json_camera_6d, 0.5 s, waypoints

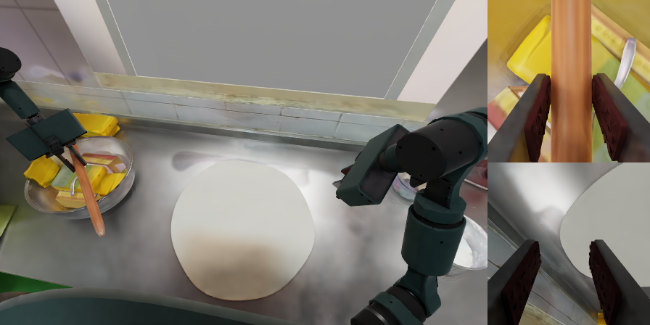R 226 35 528, -13 25 96, -62 74 -28, 30. L -490 6 683, 38 79 48, -80 54 -26, 23. Base. Head 10 50. Camera 648, -1 -64 -77
{"right": {"position": [0.226, 0.035, 0.528], "rotation": [0.777, 0.627, -0.059, -0.616, 0.736, -0.280], "gripper": 0.030}, "left": {"position": [-0.490, 0.006, 0.683], "rotation": [0.467, 0.284, -0.837, -0.798, 0.542, -0.262], "gripper": 0.023}, "base": [0.000, 0.000, 0.000], "head": [0.176, 0.872]}

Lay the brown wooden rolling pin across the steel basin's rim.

{"right": {"position": [0.226, 0.035, 0.528], "rotation": [0.776, 0.627, -0.059, -0.616, 0.736, -0.280], "gripper": 0.030}, "left": {"position": [-0.489, 0.005, 0.682], "rotation": [0.463, 0.286, -0.839, -0.801, 0.541, -0.257], "gripper": 0.043}, "base": [0.000, 0.000, 0.000], "head": [0.174, 0.871]}
